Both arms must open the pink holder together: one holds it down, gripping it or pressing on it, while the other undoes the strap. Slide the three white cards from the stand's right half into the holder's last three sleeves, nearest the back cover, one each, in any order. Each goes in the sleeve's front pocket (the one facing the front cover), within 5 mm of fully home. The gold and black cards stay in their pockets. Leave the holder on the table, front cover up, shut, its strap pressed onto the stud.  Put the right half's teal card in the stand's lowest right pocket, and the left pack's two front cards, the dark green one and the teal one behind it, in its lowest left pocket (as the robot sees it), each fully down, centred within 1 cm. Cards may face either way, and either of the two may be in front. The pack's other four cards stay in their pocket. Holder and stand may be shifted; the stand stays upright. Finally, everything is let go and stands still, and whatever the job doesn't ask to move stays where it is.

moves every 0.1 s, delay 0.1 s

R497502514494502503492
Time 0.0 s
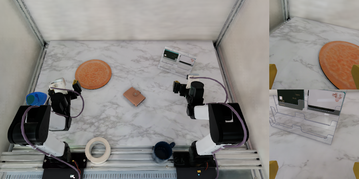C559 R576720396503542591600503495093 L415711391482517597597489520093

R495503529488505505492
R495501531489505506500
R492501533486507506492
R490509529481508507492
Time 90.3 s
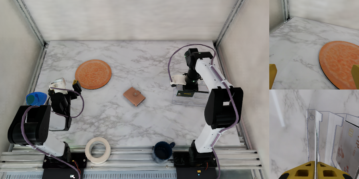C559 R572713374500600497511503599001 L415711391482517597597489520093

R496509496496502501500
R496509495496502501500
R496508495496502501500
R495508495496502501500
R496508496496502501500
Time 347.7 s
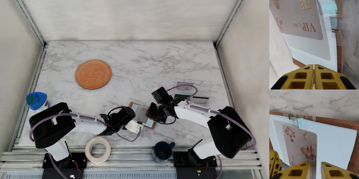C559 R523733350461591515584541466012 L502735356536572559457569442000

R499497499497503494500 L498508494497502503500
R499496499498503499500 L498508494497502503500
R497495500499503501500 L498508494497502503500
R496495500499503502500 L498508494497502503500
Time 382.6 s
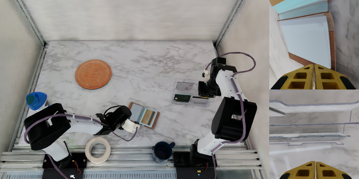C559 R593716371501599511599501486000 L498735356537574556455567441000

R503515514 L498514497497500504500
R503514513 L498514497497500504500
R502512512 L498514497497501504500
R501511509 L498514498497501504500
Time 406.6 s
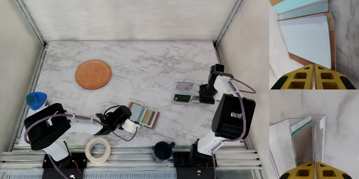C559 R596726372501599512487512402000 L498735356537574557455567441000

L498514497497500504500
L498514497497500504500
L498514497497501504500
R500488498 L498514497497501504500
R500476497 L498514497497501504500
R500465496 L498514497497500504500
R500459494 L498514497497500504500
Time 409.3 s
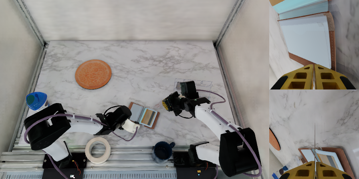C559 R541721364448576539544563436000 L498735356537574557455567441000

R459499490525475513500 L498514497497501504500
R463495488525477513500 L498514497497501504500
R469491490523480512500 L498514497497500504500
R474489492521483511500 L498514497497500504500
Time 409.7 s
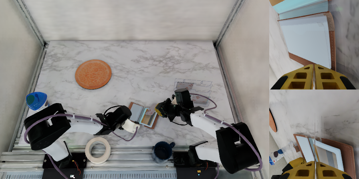C559 R532726358435566536548574453000 L498735356537574557455567441000

R478489492519485510500 L498514497497500504500
R481489492517486509500 L498514497497501504500
R483489493516488508500 L498514497497501504500
R485488494515489507500 L498514497497501504500
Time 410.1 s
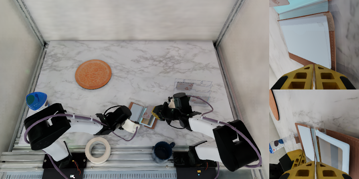C559 R527727355428559535548580464000 L498735356537574557455567441000

R486489493514490507500 L498514497497500504500
R487490492513490506500 L498514497497500504500
R488491491513490506500 L498514497497500504500
R489491493512491506500 L498514497497501504500
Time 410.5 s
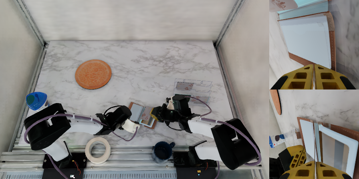C559 R525727353424556534548583469000 L498735356537574557455567441000

R491490496511492505500 L498514497497501504500
R492489497510493505500 L498514497497501504500
R492488498510494505500 L498514497497500504500
R493489498510494504500 L498514497497500504500
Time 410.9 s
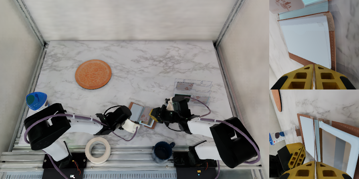C559 R524728352423555533547584472000 L498735356537574557455567441000

R493489497509494504500 L498514497497500504500
R494490498508495503500 L498514497497501504500
R495491500507497503500 L498514497497501504500
R497492502506498503500 L498514497497501504500
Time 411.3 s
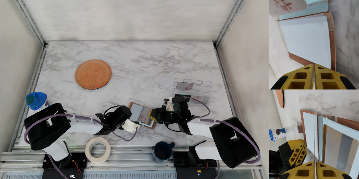C559 R523727351421552532547585477000 L498735356537574557455567441000

R499493502504499502500 L498514497497500504500
R499495503 L497514497497500504500
R500497502 L498514497497500504500
R501498502 L498514497497501504500
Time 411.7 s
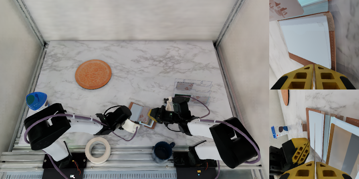C559 R522725351419549532545587481000 L498735356537574557455567441000

R501499502 L498514497497501504500
R501499502 L498514497497501504500
L498514497497500504500
L498514497497500504500
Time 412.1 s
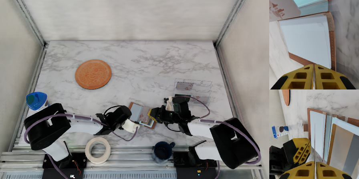C559 R522725351419549532545587482000 L498735356537574557455567441000

R501503502 L498514497497500504500
R500506502 L498514497497501504500
R500509502 L498514497497501504500
R500513502 L498514497497501504500
R501511501 L498514497497500504500
R501511500 L498514497497500504500
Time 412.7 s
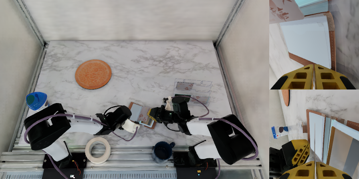C559 R522726352419548533545587482000 L498735356537574557455567441000

R501511499 L498513497497500504500
R502512498 L498514497497501504500
R502510498 L498514497497501504500
R502507498 L498514497497501504500
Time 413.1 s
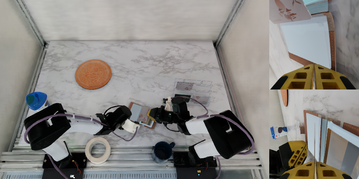C559 R522728352419548533545588483000 L498735356537574557455567441000

R502506498 L498514497497500504500
R502507498 L498514497497500504500
R502508497 L498514497497500504500
R502507497 L498514497497501504500
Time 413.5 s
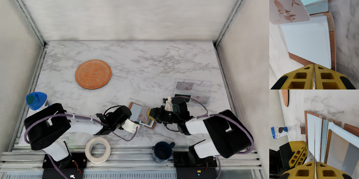C559 R522728352419548533545588483000 L498735356537574557455567441000

R502505498 L498514497497501504500
L498514497497501504500
L498514497497500504500
L498514497497500504500
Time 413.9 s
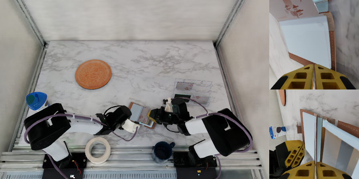C559 R522729352419549532545587482000 L498735356537574557455567441000

L498514497497500504500
L498514497497501504500
L498514497497501504500
R499502501 L498514497497501504500
R498503501 L498514497497500504500
R498503501 L498514497497500504500
R499502500 L498514497497500504500
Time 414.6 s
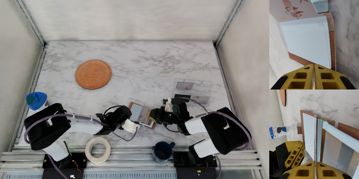C559 R522730352419548533545588483000 L498735356537574557455567441000

R500502499 L497514497497501504500
R500502499 L498514497497501504500
R500502499 L498514497497501504500
R500502499 L497514497497500504500
R500502499 L498514497497500504500
R501502500 L498514497497500504500
R501502500 L498514497497501504500
R501502500 L498514497497501504500
R501502500 L498514497497501504500
R501502500 L498514497497500504500
R501502500 L498514497497500504500
R501502500 L498514497497500504500
R501502500 L498514497497501504500
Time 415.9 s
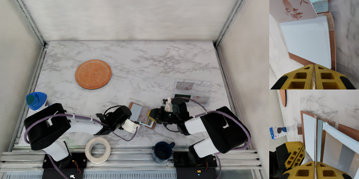C559 R522730352419548533545588482000 L498735356537574557455567441000

R501502500 L498514497497501504500
L498514497497501504500
L498514497497500504500
L498514497497500504500
R500503499 L498514497497500504500
R499503498 L498514497497501504500
R499503498 L497514497497501504500
R499504498 L498514497497501504500
R499503498 L498514497497500504500
R499503497 L498514497497500504500
R500503497 L498514497497500504500
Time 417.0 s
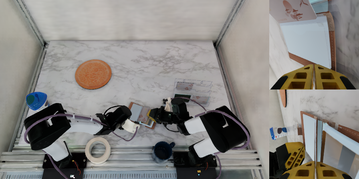C559 R522730353419548533544588482000 L498735356537574557455567441000

R500503497 L498514497497501504500
R500503497 L497514497497501504500
R500503497 L498514497497501504500
R500503497 L497514497497500504500
R500503497 L498514497497500504500
R501503497 L498514497497500504500
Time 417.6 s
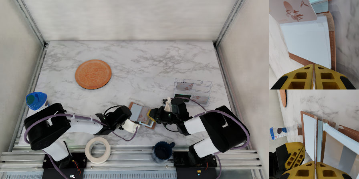C559 R522730353419548533544588483000 L498735356537574557455567441000

R501503497 L498514497497501504500
R501502496 L498514497497501504500
R501501496 L497514497497501504500
R501502496 L498514497497500504500
R500502496 L498514497497500504500
R500502496 L498514497497500504500
R500502496 L498514497497501504500
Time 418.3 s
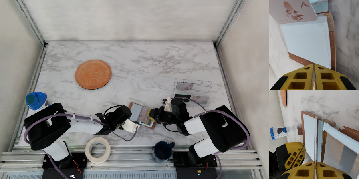C559 R521730353419548534544588483000 L498735356537574557455567441000

R501502496 L498514497497501504500
R501502496 L498514497497501504500
R501502496 L498514497497500504500
R501502496 L498514497497500504500
R501502496 L498514497497500504500
R501502496 L498514497497501504500
R499502497 L497514497497501504500
R497502498499500500500 L498514497497501504500
R496502498 L498514497497500504500
R495502500500500501500 L497514497497500504500
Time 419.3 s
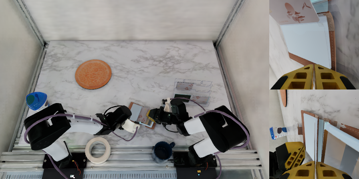C559 R521730352419547533544588483000 L498735356537574557455567441000

R496502501 L498514497497500504500
R496501502 L497514497497501504500
R495501503 L498514497497501504500
R493501504 L498514497497501504500
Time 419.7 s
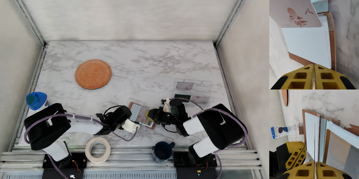C559 R520730352418546533543589483000 L498735356537574557455567441000

R494501504 L498514497497500504500
R494501504 L498514497497501504500
R498501504 L498514497497501504500
R499501504 L498514497497501504500
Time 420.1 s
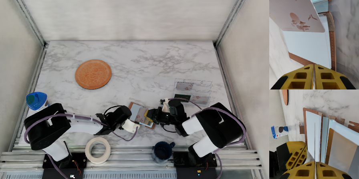C559 R518730352417546533543589483000 L498735356537574557455567441000

R499501504 L498514497497501504500
R499501504 L498514497497501504500
R499501504 L498514497497501504500
R499501504 L498514497497501504500
R501499504500501497500 L498514497497501504500
R503497503499502495500 L498514497497501504500
R505494503499503493500 L498514497497501504500
R507493502499504491500 L498514497497501504500
R507494502499504489500 L498514497497501504500
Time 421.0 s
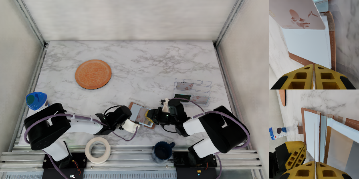C559 R519730351420550534546587480000 L498735356537574557455567441000

R507492503500503489500 L498514497497501504500
R505492505501502492500 L498514497497501504500
R504493506501501495500 L498514497497501504500
R501493507503500497500 L498514497497501504500
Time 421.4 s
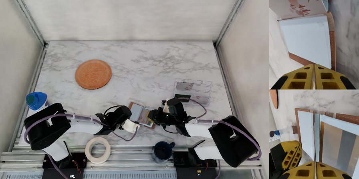C559 R521729350425557534552582476000 L498735356537574557455567441000

R500493507503500498500 L498514497497501504500
R500492508504500498500 L498514497497501504500
R500492508504500499500 L498514497497501504500
R500493507505500499500 L498514497497501504500
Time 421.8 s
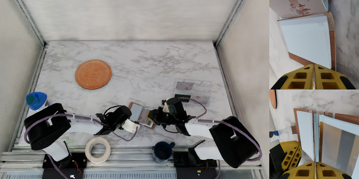C559 R521729350426559533553581475000 L498735356537574557455567441000

R500494506504500499500 L498514497497501504500
R500494506504500500500 L498514497497501504500
R498493504503500501500 L498514497497501504500
R498493504503500502500 L498514497497501504500
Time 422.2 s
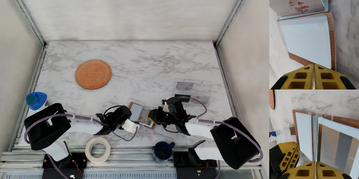C559 R522730351428560534556580476000 L498735356537574557455567441000

R498493504502500502500 L498514497497501504500
R497494504502500503500 L498514497497501504500
R497494503502500503500 L498514497497501504500
R496494503502500503500 L498514497497501504500
R496494503502500503500 L498514497497501504500
R497494503502500503500 L498514497497501504500
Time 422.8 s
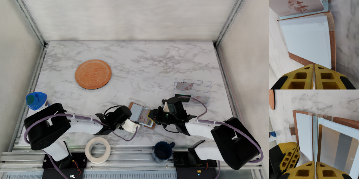C559 R522729351428561535556580477000 L498735356537574557455567441000

R497495503 L498514497497501504500
R498496501 L498514497497501504500
R498498500 L498514497497501504500
L498514497497501504500
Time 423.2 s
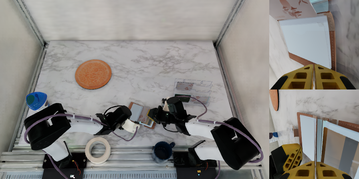C559 R521728352428559536555581479000 L498735356537574557455567441000

R499500498 L498514497497501504500
R499501497 L498514497497501504500
R500502497 L498514497497501504500
R500501497 L498514497497501504500
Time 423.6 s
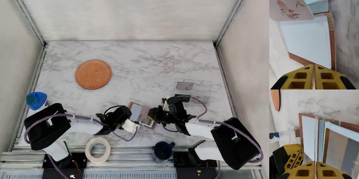C559 R521728352427558537554581479000 L498735356537574557455567441000

R500503497498499499500 L498514497497501504500
R499504496 L498514497497501504500
R500506496497499499500 L498514497497501504500
R500507496496500498500 L498514497497501504500
R500507496497500498500 L498514497497501504500
R500507496497500498500 L498514497497501504500
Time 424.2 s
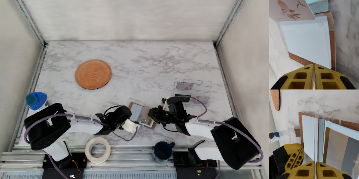C559 R521728352427558536554581478000 L498735356537574557455567441000

R500507496497500498500 L498514497497501504500
R500507496497500498500 L498514497497501504500
R500506496498499498500 L498514497497501504500
R500506497498499498500 L498514497497501504500
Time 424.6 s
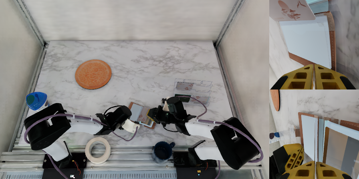C559 R521728352427558536554581478000 L498735356537574557455567441000

R501506497 L498514497497501504500
R501504498 L498514497497501504500
R501502498 L498514497497501504500
R501502499 L498514497497501504500
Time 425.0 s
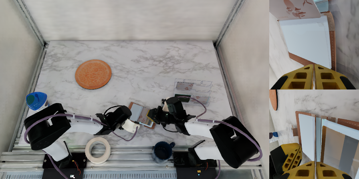C559 R521729351427559535554581477000 L498735356537574557455567441000

L498514497497501504500
L498514497497501504500
L498514497497501504500
L498514497497501504500
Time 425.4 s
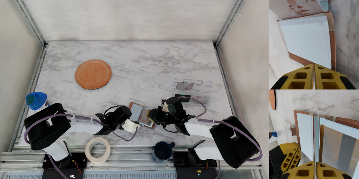C559 R521729351428560534555580476000 L498735356537574557455567441000

L498514497497501504500
L498514497497501504500
R500497501502500500500 L498514497497501504500
R500495502503500501500 L498514497497501504500
R499494503 L498514497497501504500
R498494505 L498514497497501504500
R498495505502500500500 L498514497497501504500
R498495505 L498514497497501504500
R498497505 L498514497497501504500
R499499503500500500500 L498514497497501504500
R499500503 L498514497497501504500
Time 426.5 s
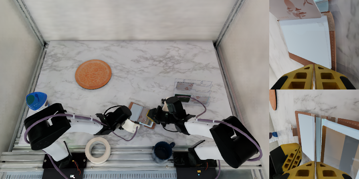C559 R521729351428560534555580476000 L498735356537574557455567441000

R499498504 L498514497497501504500
R499497503 L498514497497501504500
R499497503 L498514497497501504500
R499497503 L498514497497501504500
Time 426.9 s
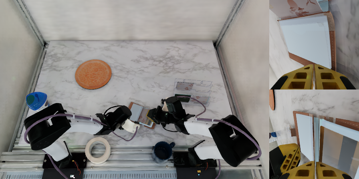C559 R521730352428560534555580475000 L498735356537574557455567441000

R499497503 L498514497497501504500
R499497502 L498514497497501504500
R499498502 L498514497497501504500
R499498502 L498514497497501504500
R499498502 L498514497497501504500
R499498501 L498514497497501504500
R499498501 L498514497497501504500
R499498501 L498514497497501504500
R499498501 L498514497497501504500
R499498501 L498514497497501504500
R499498501 L498514497497501504500
R499498501 L498514497497501504500
R499498502 L498514497497501504500
R500498501 L498514497497501504500
R500498501 L498514497497501504500
R499498501 L498514497497501504500
R499498501 L498514497497501504500
R499498501 L498514497497501504500
R499498501 L498514497497501504500
R499498501 L498514497497501504500
R502497500502500501500 L498514497497501504500
R504496499 L498514497497501504500
R505495498504500501500 L498514497497501504500
R506494497504500502500 L498514497497501504500
R504494497504500502500 L498514497497501504500
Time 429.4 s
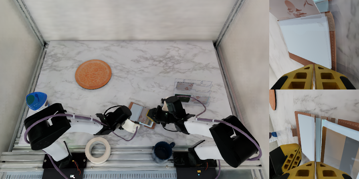C559 R521729352428560534555580476000 L498735356537574557455567441000

R502495498503500502500 L498514497497501504500
R499496499 L498514496497501504500
R497497500501500501500 L497514497497501504500
R497497500 L498514496497501504500
R498497501 L498514496497501504500
R498497501 L498514497497501504500
R498497501 L497514497497501504500
R498497501 L497514497497501504500
R498497501 L497514497497501504500
R498497501 L498514496497501504500
R498497501 L497514496497501504500
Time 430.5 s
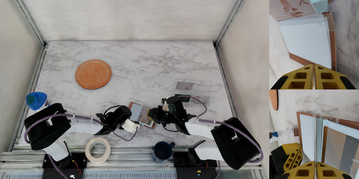C559 R521728352428559535555580477000 L498735356537574557455567441000

R498497501 L497514496497501504500
R499497501 L497514497497501504500
R499497501 L497514496497501504500
R499497501 L497514496497501504500
